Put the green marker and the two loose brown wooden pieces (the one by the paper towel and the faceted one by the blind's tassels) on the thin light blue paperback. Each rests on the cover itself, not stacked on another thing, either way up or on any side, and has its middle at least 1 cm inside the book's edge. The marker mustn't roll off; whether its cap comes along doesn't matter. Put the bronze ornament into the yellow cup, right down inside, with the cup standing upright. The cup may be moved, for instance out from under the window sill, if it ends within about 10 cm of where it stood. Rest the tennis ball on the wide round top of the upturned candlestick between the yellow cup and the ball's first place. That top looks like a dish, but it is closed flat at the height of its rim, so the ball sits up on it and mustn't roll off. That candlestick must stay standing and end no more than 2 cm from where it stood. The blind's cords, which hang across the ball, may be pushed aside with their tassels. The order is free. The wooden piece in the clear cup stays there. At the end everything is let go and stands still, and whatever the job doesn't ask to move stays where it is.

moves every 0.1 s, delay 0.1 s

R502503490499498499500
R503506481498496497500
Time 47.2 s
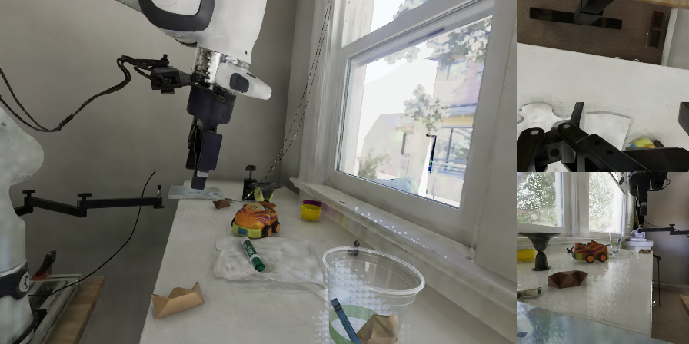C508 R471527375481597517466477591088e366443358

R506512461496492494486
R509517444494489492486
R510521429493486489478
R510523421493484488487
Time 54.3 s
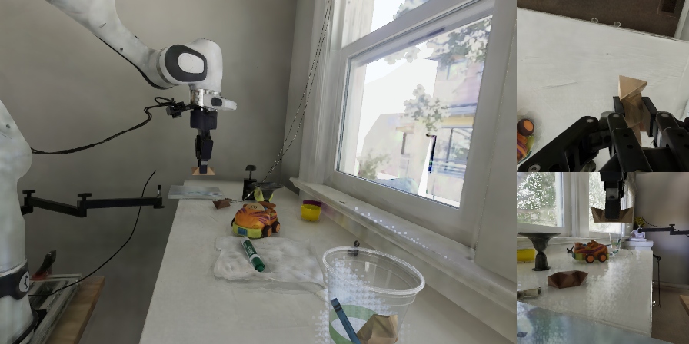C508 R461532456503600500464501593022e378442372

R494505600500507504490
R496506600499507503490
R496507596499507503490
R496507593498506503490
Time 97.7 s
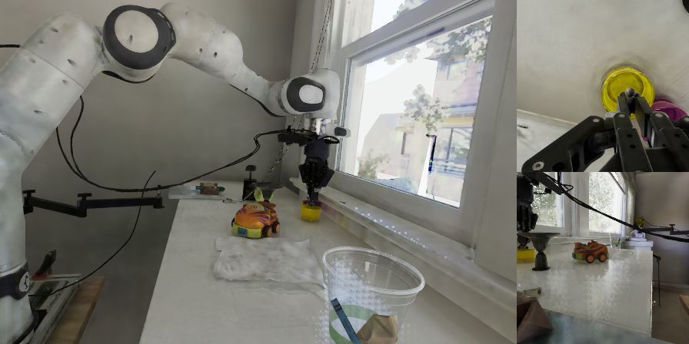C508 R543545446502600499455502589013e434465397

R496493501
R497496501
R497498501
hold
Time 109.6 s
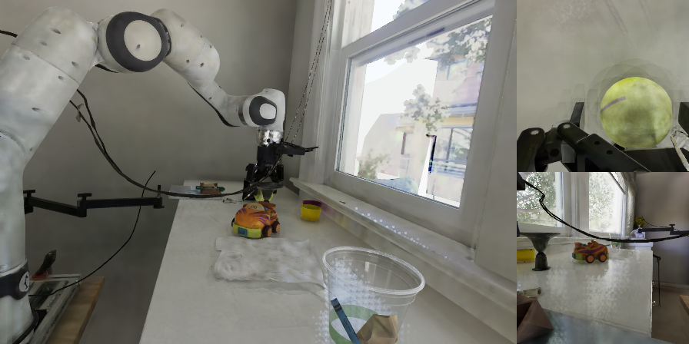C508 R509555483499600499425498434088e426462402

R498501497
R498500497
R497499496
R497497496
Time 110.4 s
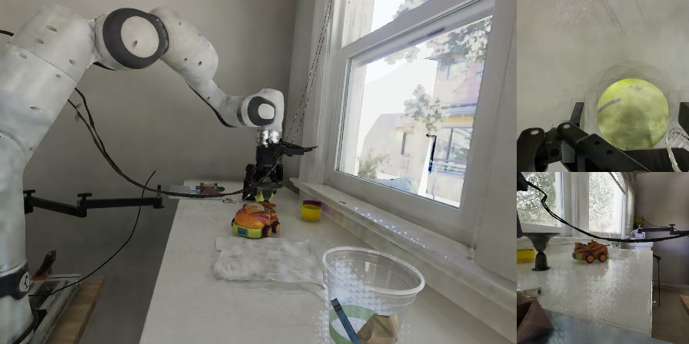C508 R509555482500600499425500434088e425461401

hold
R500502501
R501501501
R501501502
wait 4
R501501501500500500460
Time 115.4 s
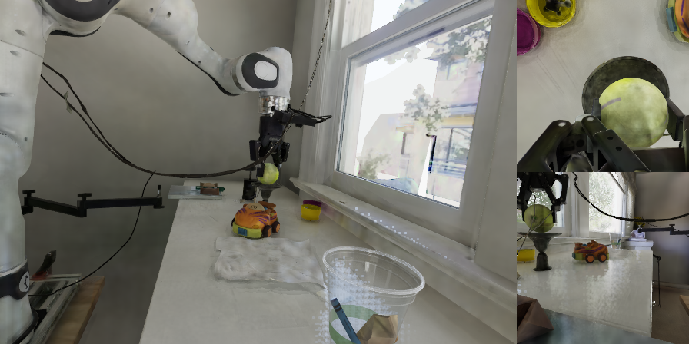C508 R509533452500600499425499434058e411448385

R502498502
R502498502
R502499501
R502499501
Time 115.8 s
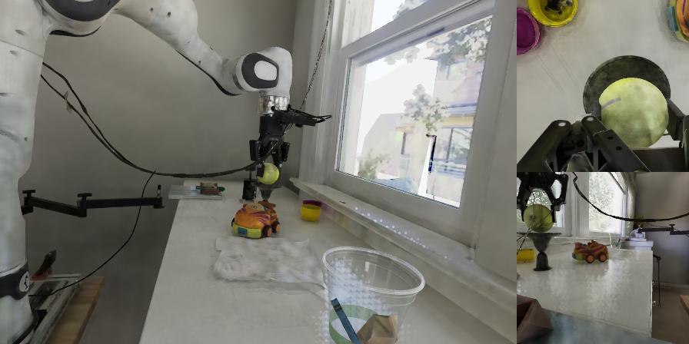C508 R509532452500600500425500434058e411448385

R502499501
R502499501
R502499501
hold
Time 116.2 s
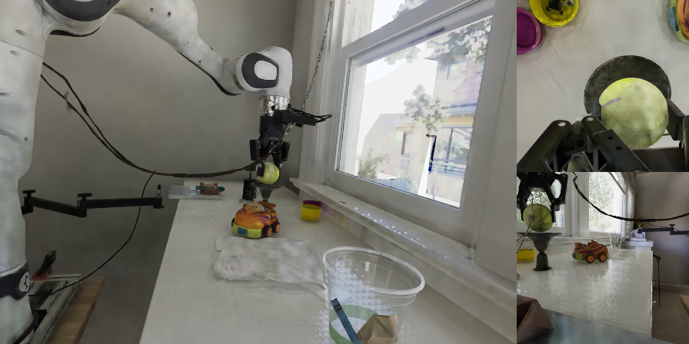C508 R510532452500600500425500434058e411448385

hold
hold
hold
hold
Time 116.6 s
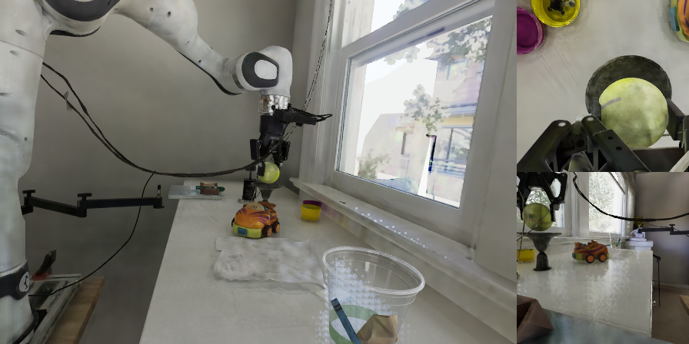C508 R510532452500600500425500434058e411448385

hold
hold
hold
R500501500500500500530
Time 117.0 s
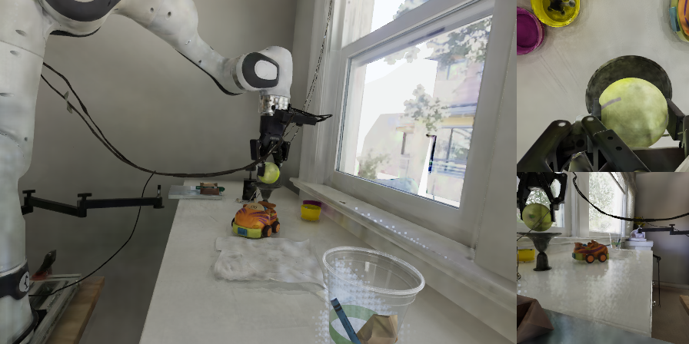C508 R510532452500600500425500434058e411448385

R500500499500500500530
R500500499500500500530
R500499499500500500522
R499500499500500500514
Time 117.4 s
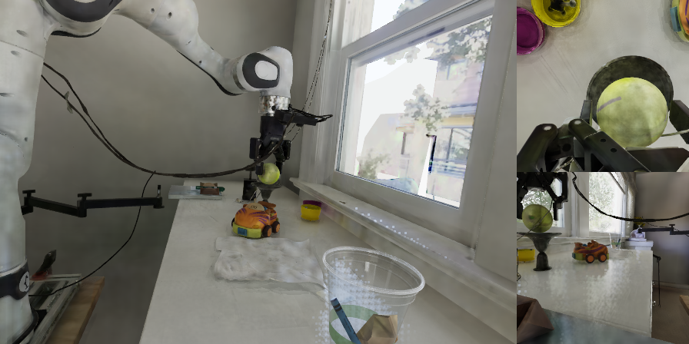C508 R510532452500600500425500434083e412448385

R499500499500500500505
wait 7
R499489499
R499477499
R498457498
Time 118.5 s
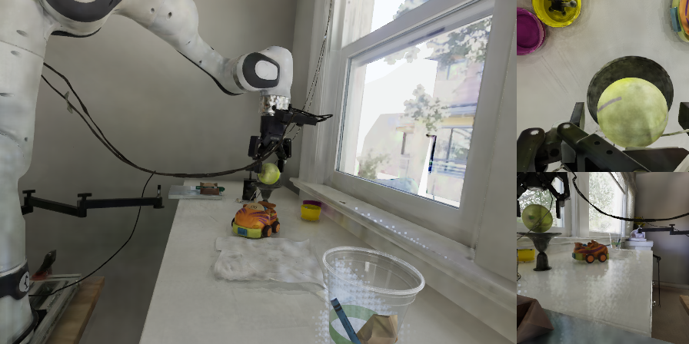C508 R510531452500600500425500434088e411448385

R496441496
R489432489
R483430483
R477440477
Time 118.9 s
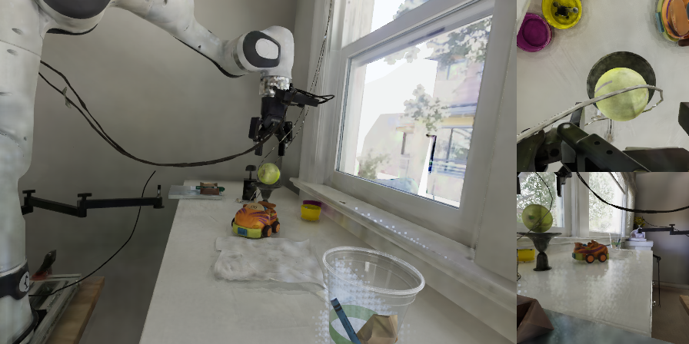C508 R509514450501600500424500435088e408446383

R473450473
R475465476
R478476480
R484489487
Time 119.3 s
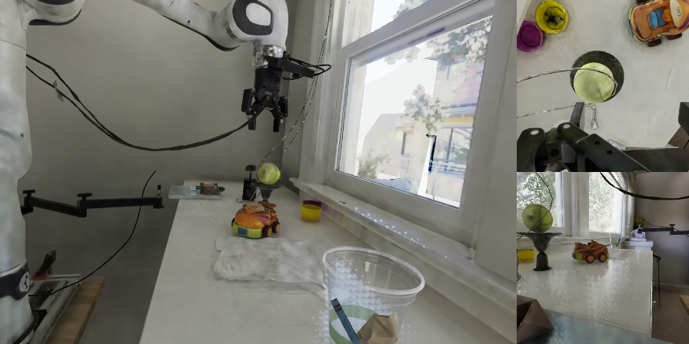C508 R503500443502600499424501435088e402444380

R489497492
R493502495
R494503497
R495502497
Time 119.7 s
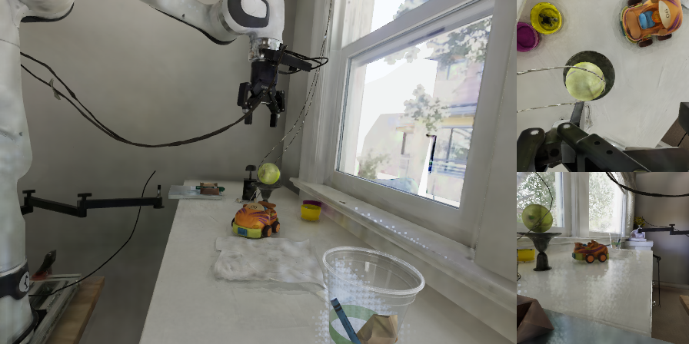C508 R501499442501600499424500435088e400443378

R495501498
R496500498
R497499498
R498499499
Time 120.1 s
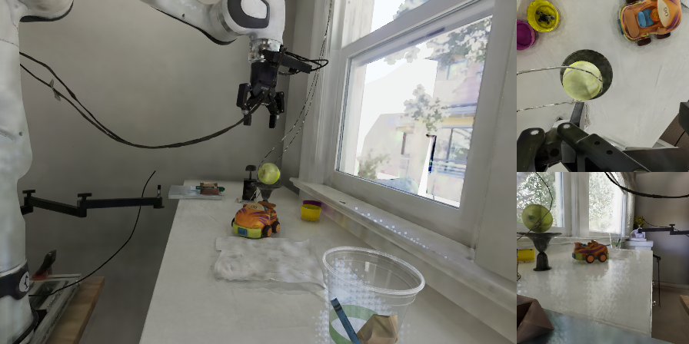C508 R500500441500600500425500434088e399443378

hold
hold
R500501502
R501501502
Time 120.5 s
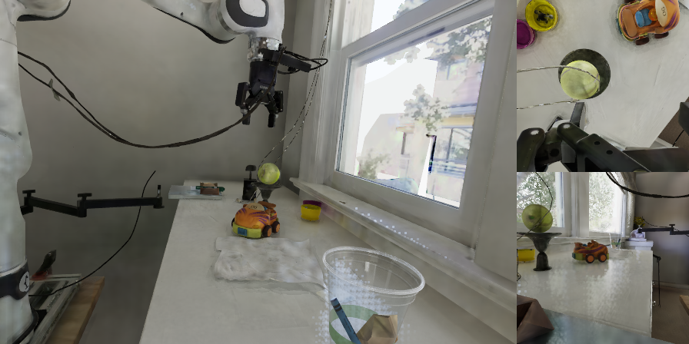C508 R500500441500600500425500434088e399443377

R501500502
R502500501
R502500501
R502500501
R502500501
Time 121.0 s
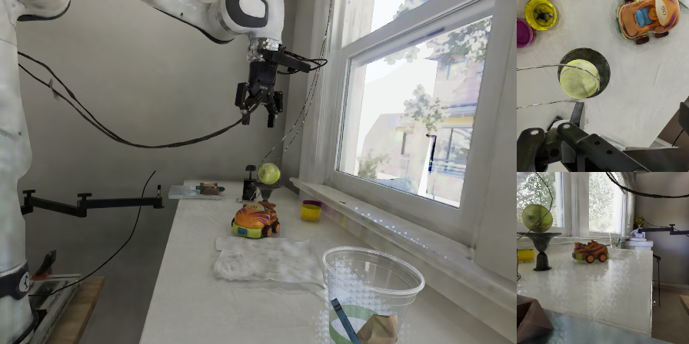C508 R500500441500600500425500434088e399443377

R502500501
R502500501
R502500501
R502500501
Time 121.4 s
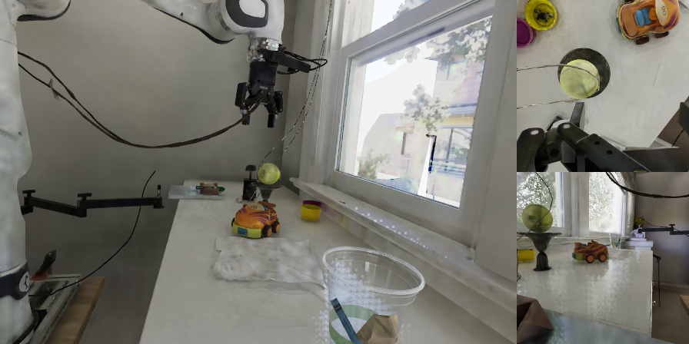C508 R500500441500600500425500434088e399443377

R502500501
R502500501
R502500501
hold
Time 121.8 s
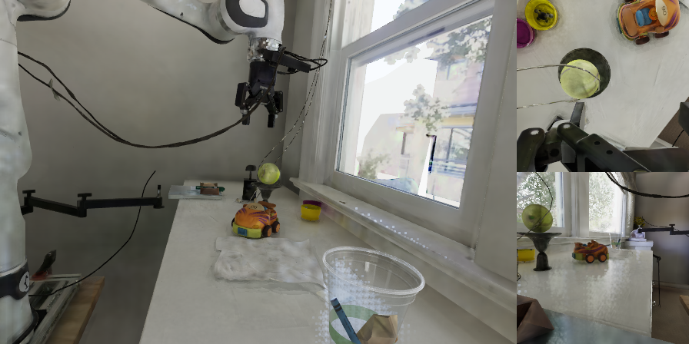C508 R500500441500600500425500434088e399443377

hold
hold
hold
hold
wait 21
done
